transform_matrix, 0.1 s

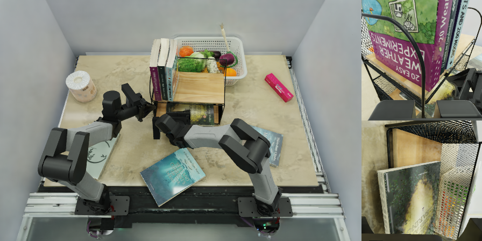R 367 -22 57, 83 -2 -56, 56 1 83, 48. L 375 129 114, 56 -79 -24, -82 -58 2, 3. Camera -154 8 959, 49 0 -87, 1 -100 0
right matrix: 0.013 0.556 0.831 0.367 1.000 0.013 -0.024 -0.022 -0.024 0.831 -0.555 0.057; gripper: 0.048
left matrix: 0.152 -0.816 0.557 0.375 -0.188 -0.577 -0.795 0.129 0.970 0.016 -0.241 0.114; gripper: 0.003

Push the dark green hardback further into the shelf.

right matrix: 0.030 0.557 0.830 0.342 0.999 -0.008 -0.031 -0.026 -0.010 0.830 -0.557 0.072; gripper: 0.050
left gripper: 0.000
